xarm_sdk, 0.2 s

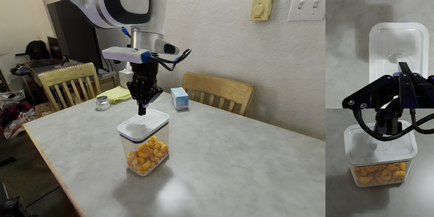R 561 -53 201, -25 -1 -97, -7 100 0, 0. Camera 273 -428 451, 63 62 -46, 68 -73 -6
arm.set_servo_cartesian([561.2, -52.7, 201.1, 179.9, -14.6, -176.2])
arm.set_gripper_position(0)

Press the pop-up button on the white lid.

arm.set_servo_cartesian([560.5, -53.5, 189.1, 179.9, -14.6, -176.2])
